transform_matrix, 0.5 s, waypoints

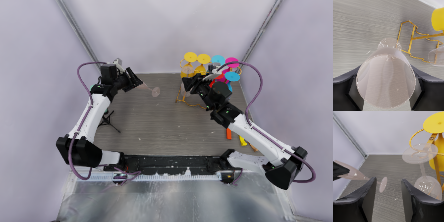R 336 -80 377, 91 41 5, 39 -83 -39, 39. L 395 194 285, 78 -36 -52, 0 -82 57, 52. Camera -112 13 855, 49 2 -87, 0 -100 -3
right matrix: 0.123 0.391 0.912 0.336 -0.377 -0.831 0.408 -0.080 0.918 -0.394 0.045 0.377; gripper: 0.039
left matrix: 0.628 0.001 0.778 0.395 0.443 -0.823 -0.357 0.194 0.639 0.569 -0.518 0.285; gripper: 0.052

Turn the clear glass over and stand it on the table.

right matrix: 0.020 0.367 0.930 0.342 0.026 -0.930 0.367 -0.128 0.999 0.017 -0.028 0.337; gripper: 0.040
left matrix: 0.748 -0.179 0.639 0.430 -0.131 -0.984 -0.121 0.214 0.650 0.007 -0.760 0.215; gripper: 0.012
